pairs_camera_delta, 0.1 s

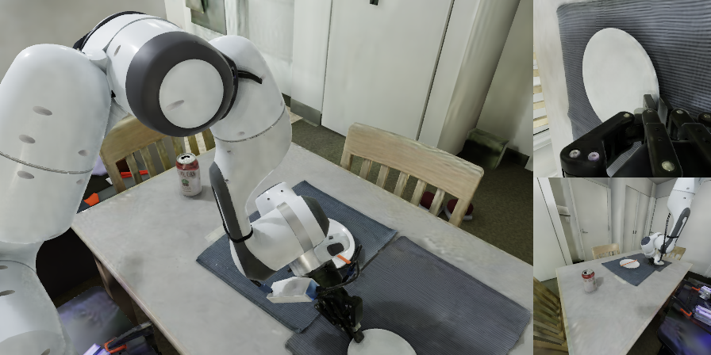R 182 323 838, 50 86 2, -49 26 83, 7. Camera 783, 0 -80 -60

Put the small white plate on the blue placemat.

position x=-7 y=+1 z=+8 rotation rx=+0.0 ry=-0.8 rz=+0.1 grip=+18
